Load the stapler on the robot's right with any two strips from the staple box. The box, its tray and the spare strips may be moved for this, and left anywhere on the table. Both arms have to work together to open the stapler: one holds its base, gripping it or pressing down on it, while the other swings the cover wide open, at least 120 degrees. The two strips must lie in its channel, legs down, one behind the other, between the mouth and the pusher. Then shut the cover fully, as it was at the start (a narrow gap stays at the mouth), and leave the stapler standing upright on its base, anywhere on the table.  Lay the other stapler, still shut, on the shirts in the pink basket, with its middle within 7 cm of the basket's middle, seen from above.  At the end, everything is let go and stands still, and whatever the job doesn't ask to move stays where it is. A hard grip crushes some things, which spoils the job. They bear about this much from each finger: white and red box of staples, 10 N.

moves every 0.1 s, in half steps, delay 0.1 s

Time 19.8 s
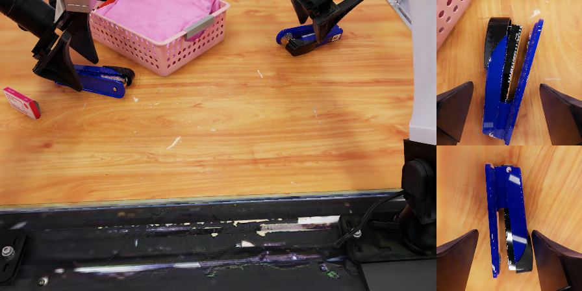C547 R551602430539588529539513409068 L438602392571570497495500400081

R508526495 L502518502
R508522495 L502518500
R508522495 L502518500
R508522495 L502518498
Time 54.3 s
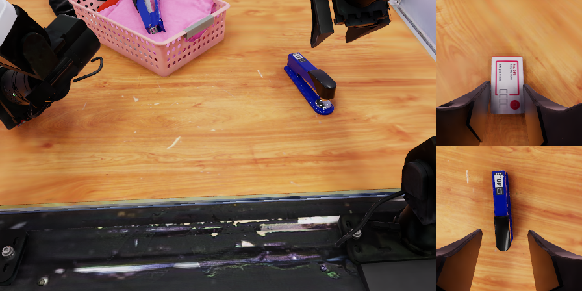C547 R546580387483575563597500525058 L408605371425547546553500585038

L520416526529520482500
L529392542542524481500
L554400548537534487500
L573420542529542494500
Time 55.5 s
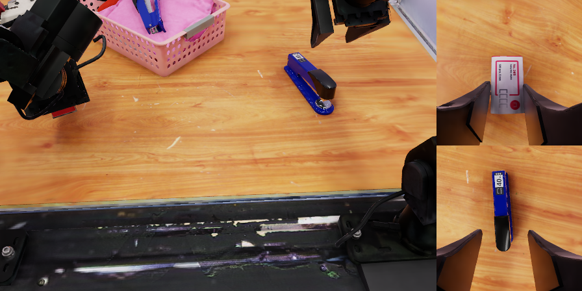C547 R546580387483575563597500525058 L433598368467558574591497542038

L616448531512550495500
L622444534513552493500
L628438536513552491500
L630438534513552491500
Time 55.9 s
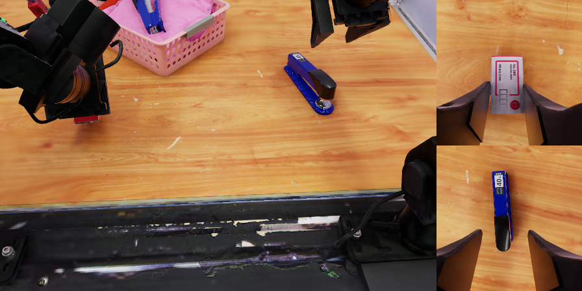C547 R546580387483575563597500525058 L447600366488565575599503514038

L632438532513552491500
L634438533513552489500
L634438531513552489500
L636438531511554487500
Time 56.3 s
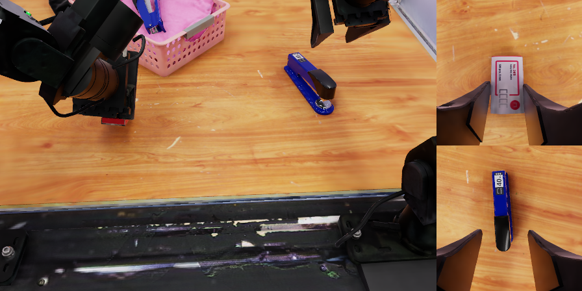C547 R546580387483575563597500525058 L458601365503570572600505491038

L636436529511554487500
L638436527511554485500
L636436527511554485500
L627438524513550485500
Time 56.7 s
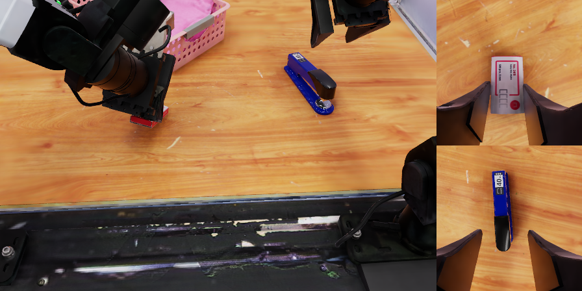C547 R546580387483575563597500525058 L474601365522576562593503463038

L610438525513540485500
L596438524515534487500
L588438523515528487500
L580440524517526487500
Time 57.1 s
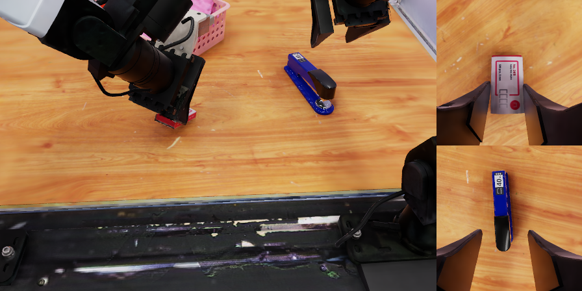C547 R546580387483575563597500525058 L482601364532578554586501449038

L572442524517522487500
L566442525517518487500
L564440527517516485500
L564438527517512485500
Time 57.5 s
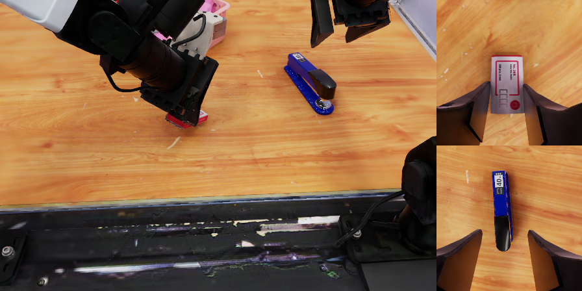C547 R546580387483575563597500525058 L487601364536579549581500441038

L558440529513508489500
L552442530506506494500
L546444530502504500500
L540448529498502504500
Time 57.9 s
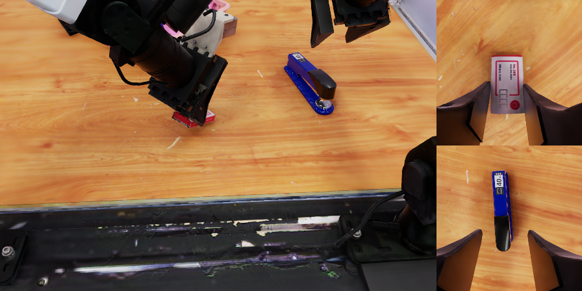C547 R546580387483575563597500525058 L490600364536582544578499437038

L532454527496502506500
L528460524495502508500
L524462524493500508500
L522466522493500510500
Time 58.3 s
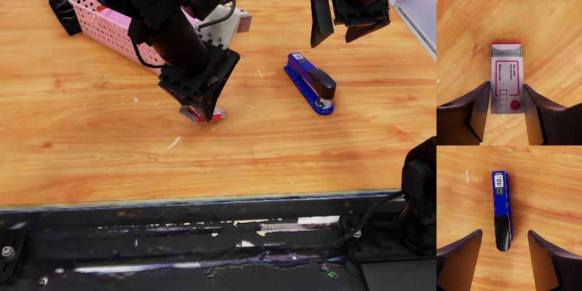C547 R546580387483575563597500525058 L492599364531588536577499436038

L520466522
L519466520
L517466517508500495500
L519466520511500493500
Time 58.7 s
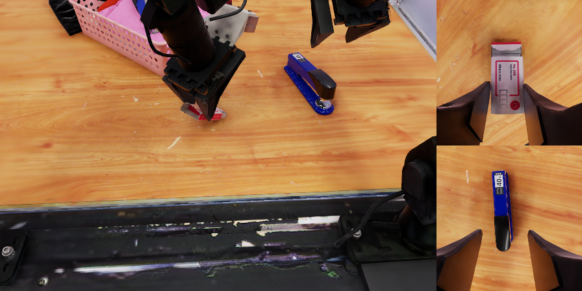C547 R546580387483575563597500525058 L492599364525592530577499436038

L520466522513500493500
L522464524513500491500
L524466526515500491500
L522468524513500491500
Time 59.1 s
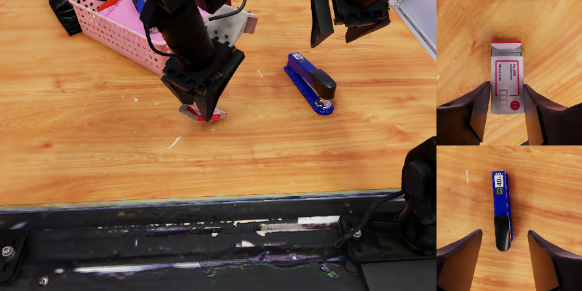C547 R546580387483575563597500525058 L493599364525592529577499436038

L519474520513500493500
L513480515510500495500
L509486513508500497500
L507488513506498496500
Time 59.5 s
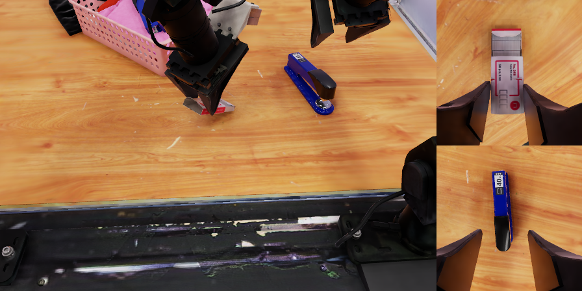C547 R546580387483575563597500525058 L494597366527591531577499436038

L505488508504498496500
L504490504
L502494502
L500494500
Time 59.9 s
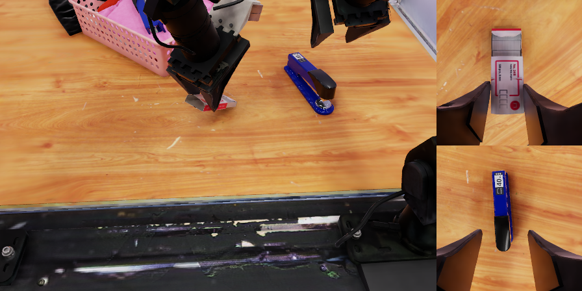C547 R546580387483575563597500525058 L495596367528590533577500437038

L500496500
L500496498
hold
hold
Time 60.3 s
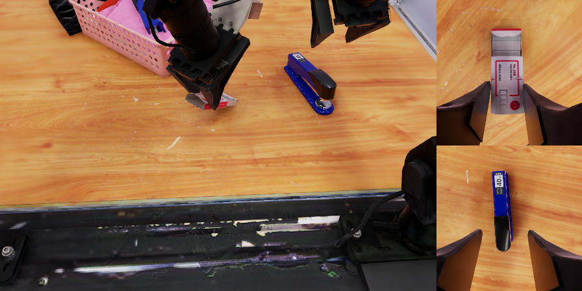C547 R546580387483575563597500525058 L495595367528590534577500437038

hold
hold
hold
R470500494495494512460 L496510496511500491500
R439500487492488523460 L494518494522500482500
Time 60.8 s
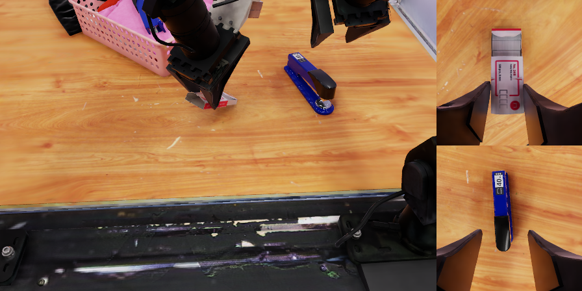C547 R546580387483575563597501525048 L495595368529589535577499437038

R437500487492490523460 L491520491522500482500
R419500486490486531486 L495524492526500480500
R409500485489484535491 L508524499532500474500
R421498490492486531500 L506524496528500478500
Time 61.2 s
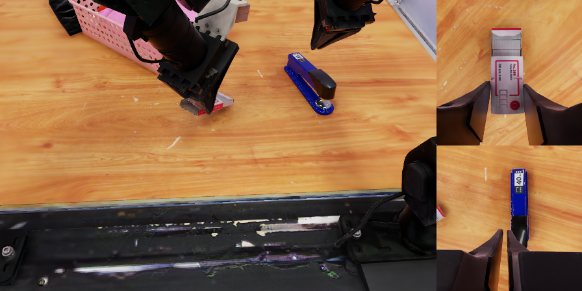C547 R538582385473576559595511529005 L493597366536583543578499437038

R411502489491486535500 L502524496530500476500
R407504487491486537500 L508516503534500473500
R417506487493488534500 L506514502532500474500
R415520483491486535500 L506516500530500476500
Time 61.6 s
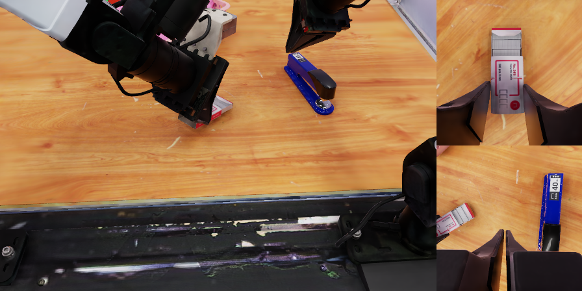C547 R525582383457573553589528535003 L491602364544572554578499437038

R414534477489484537500 L510510503530502476500
R422540476487486533500 L508510503528502480500
R420544476487484533500 L502514498525502482500
R423534480490486531500 L502514500525502484500
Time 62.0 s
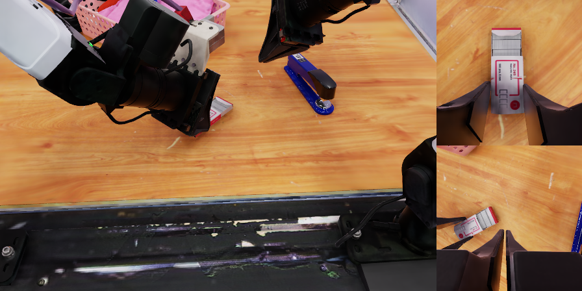C547 R516587381445569547584540538003 L491603364550561561578498437038

R427532482494486532500 L500520498521502488500
R435528481494488528500 L496526496517502491500
R448522478496490522500 L496522496512502497500
R458516479497492518500 L496518496508502499500
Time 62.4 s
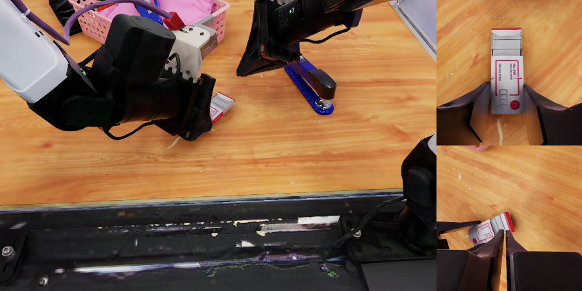C547 R507592380436564542576551539003 L492604364555551566578497437038

R466514477499494514500 L494520494
R472516478497494510500 L491526491
R478518476497494508500 L487532489499502508500
R480518476496494506500 L487532487499502510500
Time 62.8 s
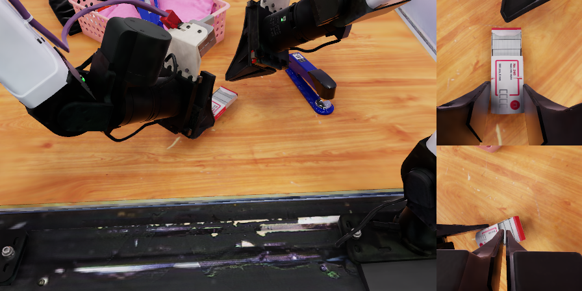C547 R503593379431560541573555541003 L493603365556547568578497437038

R482520477496496506500 L493520491500502506500
R482522475496496506500 L496508496
R486520477496496504500 L496508496
R492516479 L496508496
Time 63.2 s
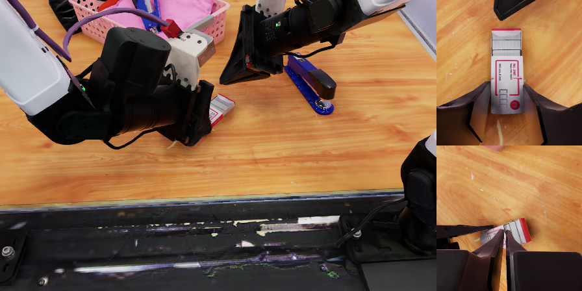C547 R500595377430559540571557541003 L492605364556548568577499437038

R495510484 L496508496
R495510486 L496508496
R497512484 L496508498
R497512484 L496508496
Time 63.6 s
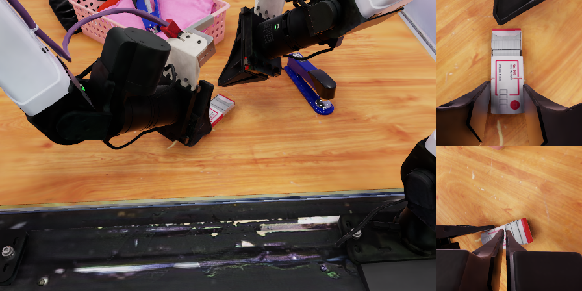C547 R500595377429559540571557541003 L492605364556548568577499437038

R499512486 L496508496
R499508490 L496508496
R498502496 L496508498
L496506498
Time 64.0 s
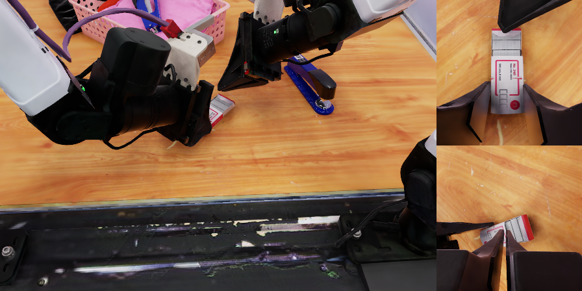C547 R500596376429559539571558541003 L492605364556548568577500437038

L496506498
L496504500
L498504500
hold
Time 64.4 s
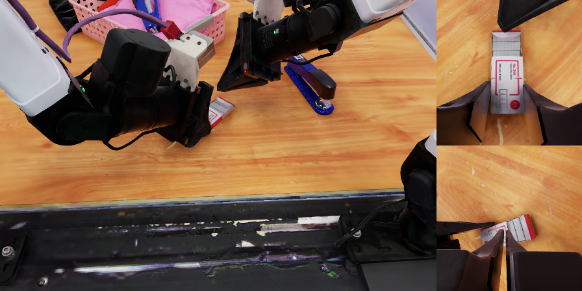C547 R499596375429559538570558541003 L492605364556548568577500437038

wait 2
R498518498
R496536498
R494546496
R494544500
R493526508506502502500
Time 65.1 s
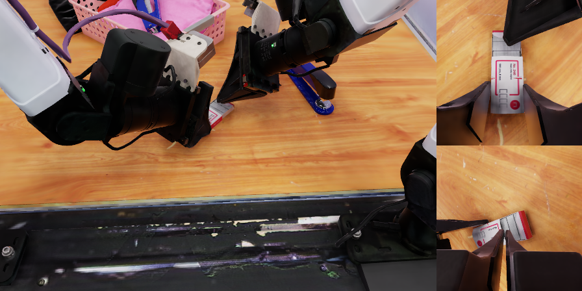C547 R499604373429561535571558540003 L492605364556548568577500437038

R495514514508502505500 L498502500
R497512514508502503500
R501520508
R504520504
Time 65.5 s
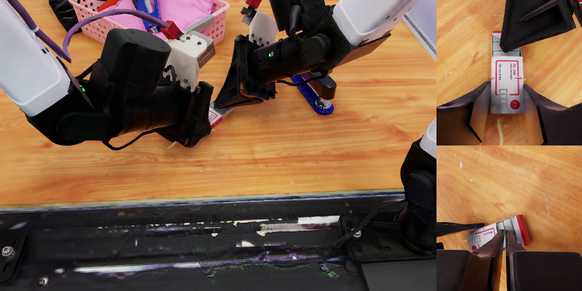C547 R497605374427557537568559542003 L492605364556548568577500437038

R508518501
R512518499498504494500 L491500487
R512518499496504494500 L482500478
R512520499496504494500 L472500468
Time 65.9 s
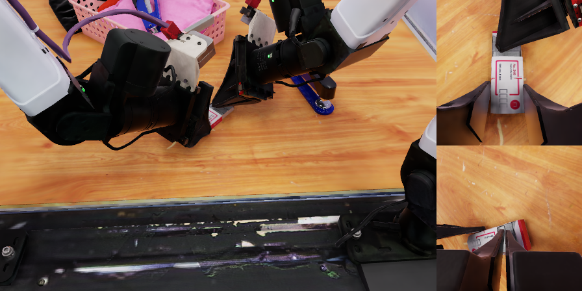C547 R497605375426556538567560544003 L491605363556548568577500437038

R512520499497504492500 L465498459
R514518499497504492500 L462498451
R514516499497504492500 L460496449
R512514499499504492500 L456496446
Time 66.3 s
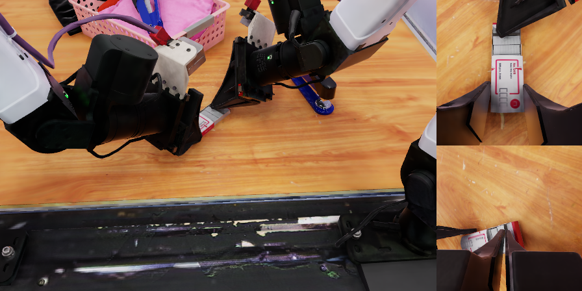C547 R497606374426556537567560543002 L487605358556549567576500436038

R510508501 L456496448
R508506501 L456498450
R508508499 L457502455500494498500
R508506499 L470500472500494496500
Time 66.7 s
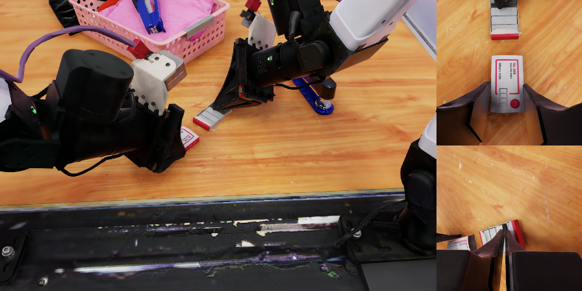C547 R497606374427557537568560543002 L481605350556550566576500435038

R506506498 L481500486500494498500
R506506498 L488500497
R506506498 L490500499
R504482504506502500500 L492500499
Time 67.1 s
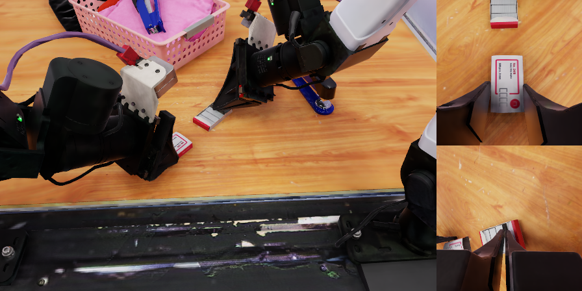C547 R497606374427557537568560543002 L479605347556550566576500435038

R501458508512502505500 L492500499
R497440510515502509500 L492500499
R489428511519498516500 L492500499
R477418514520494522500 L494500500
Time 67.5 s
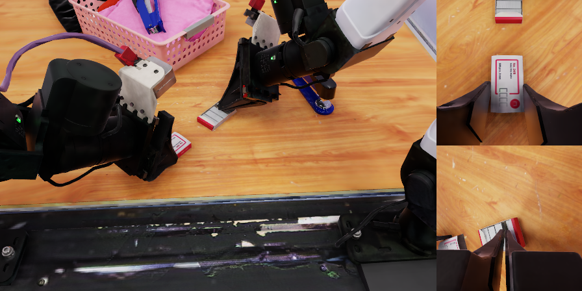C547 R501606374432560541573555541002 L479605347556550567577500436038

R471422516520492524500
R467420515520492526500
R467422515520492526500
R467420515520492526500
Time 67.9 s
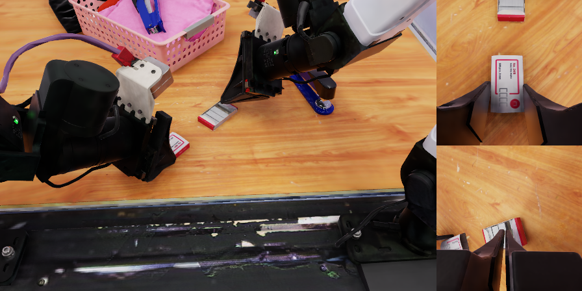C547 R501602375431558544573554543002 L478605347555549567577500437038

R467420515520492526500
R465420515520490526500
R465420513518490525500
R465420513518490525500
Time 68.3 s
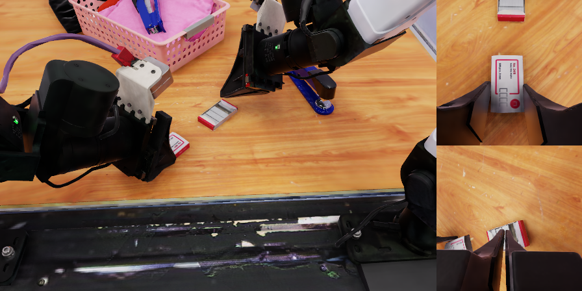C547 R501600376431556546572553544002 L478605347555549567577500437038

R465422513518490525500
R465426515518490525500
R467430515516490525500
R467432513516490525500
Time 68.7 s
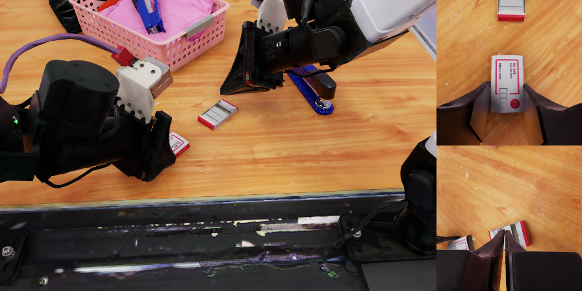C547 R501598376430555546572554545002 L478605347555549567577500437038

R465432513516490525500
R465432511516490525500
R465432513516490523500
R469440514514492521500
R473452512511494517500
R481464513509496513500
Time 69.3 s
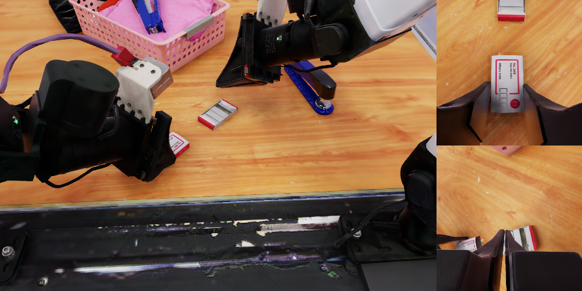C547 R498594376426549546567556549002 L478605347555549567577500437038

R487476511507498509500
R495488508
R498496504
hold
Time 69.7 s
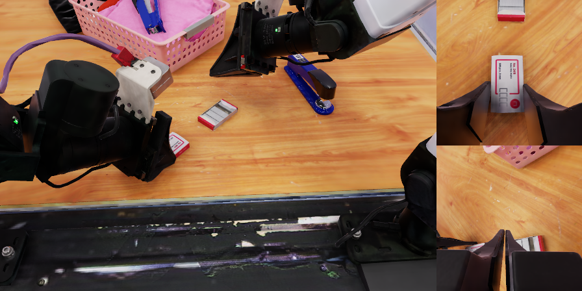C547 R496590378423543546563557552002 L478605347555549567577500437038

R502504500
R504506500
R504506500
R504506500
R502506500
R502506500
R502506500
R502506500
R528490504499506488540 L500500500502500500515
R554474508500510478540 L502500500500500500515
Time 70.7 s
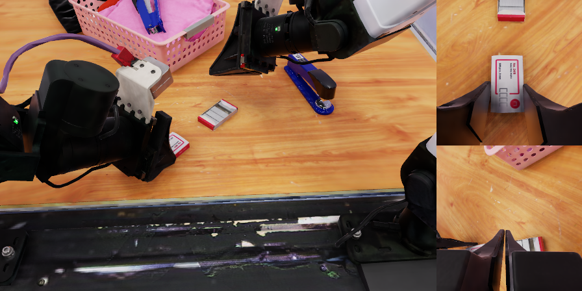C547 R496589378423543547563557552012 L478605347555549567577500437040

R567462509500510472540 L502500500500500500513
R581458510501512466519 L506476502505500492500
R590476505497512460514 L511452507509500483500
R585504493489510457506 L513440507510502479500
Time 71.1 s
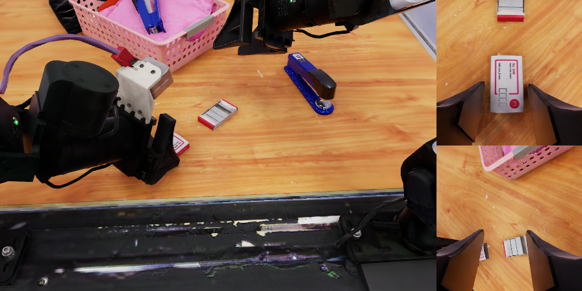C547 R504579382429546554571550550056 L478605347555549567577500437052

R593512491487512455500 L531416516514504471500
R599512492490512453500 L548396526519506461500
R589512493491510459500 L552402524519508463500
R585508493493510459500 L575410538519514465500
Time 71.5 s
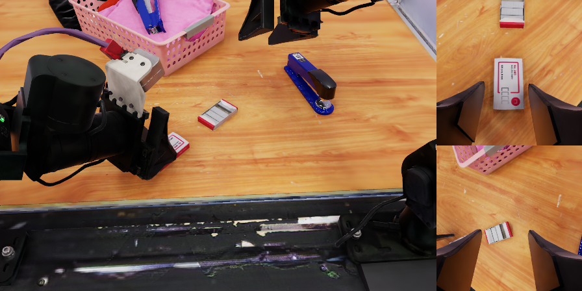C547 R515577383442558557581538544059 L477601347557545569577498437053

R581508492493508461500 L598414550521520466500
R585504495493510459500 L619416564523524466500
R567504493494506469500 L608414553523522466500
R567502493496506470500 L612406551525524464500
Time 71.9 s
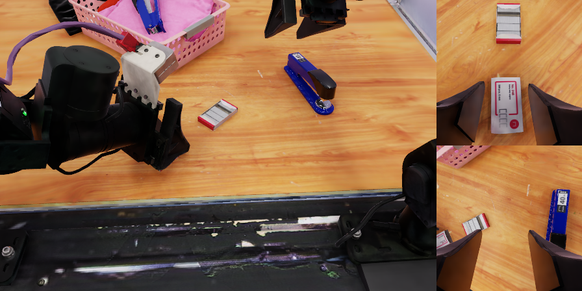C547 R527575385457567560590523538059 L485602353561543566574496433053

R569502493496506470500 L614404553525526464500
R579498496497510466500 L625410564525528466500
R562496497496508472500 L604414552523524468500
R541500493496504480500 L578414532522520470500
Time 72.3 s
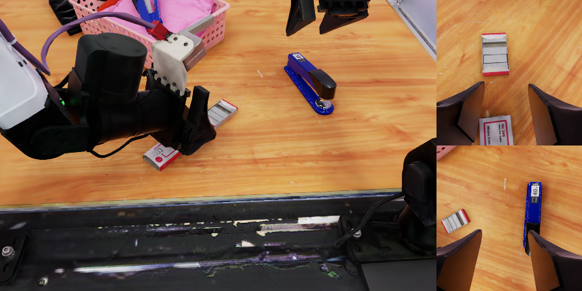C547 R536574386468571562593512534059 L496601360568539562569495428053

R535522491495502482500 L580414532522522470500
R541540493495502482500 L597414548524524470500
R550554496496506478500 L617416565526526470500
R543554493495504482500 L598414554524522472500
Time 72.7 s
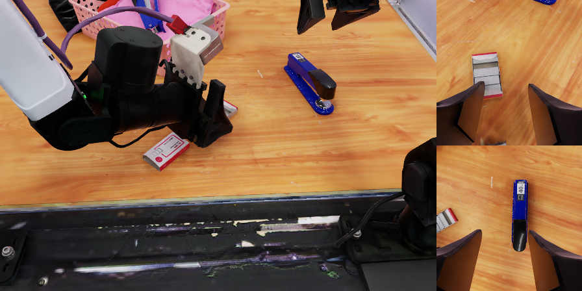C547 R539575386473573563594507533059 L501600363573536559565494424053

R529544492495502486500 L597414548524524472500
R514526495497500492500 L599414548524526472500
R510520497496500494500 L612418559526530472500
R508522495496500496500 L592420549524524474500
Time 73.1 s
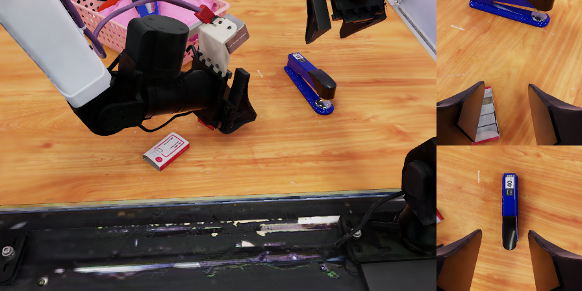C547 R543578386477574563595502531059 L512600369578532554558494419053

R509522493496500496500 L587426545524524474500
R509522493496500496500 L583430541524524474500
R506516494 L591432545524526474500
R504508498 L581430542524522476500
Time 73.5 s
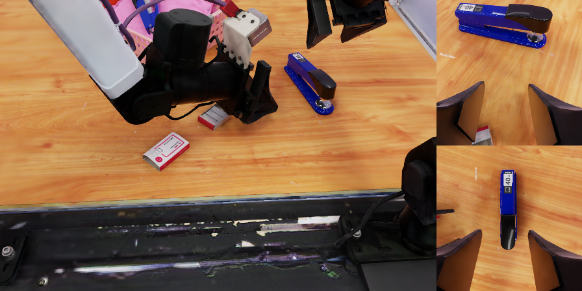C547 R544580385478575562595501531059 L521601375583528549552495415053

L566432533524520476500
L554436524522516476500
L545446520520514477500
L540446521520512477500
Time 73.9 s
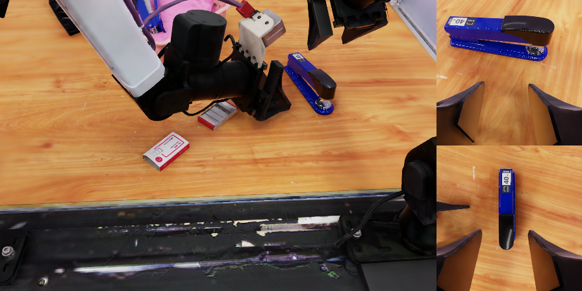C547 R544581386479575562595501531059 L527604378586527544547495412053

L540434523522512476500
L540436523522510476500
L538440521520510477500
L537446519520510477500
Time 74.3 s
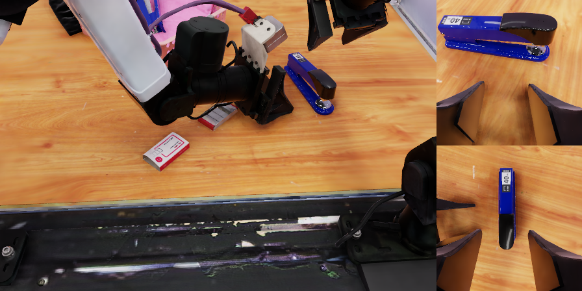C547 R544581385479575562595501531059 L529605379587524543545496411053

L533446517518510479500
L529446514516508481500
L525446512513508483500
L523446512513508485500
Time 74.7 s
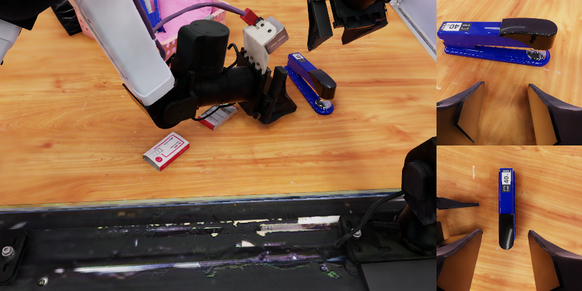C547 R544581385479576562595501531059 L530605380588521543544496411053

L523446512513508485500
L523446512513508485500
L523448512513506485500
L517452509513504487500
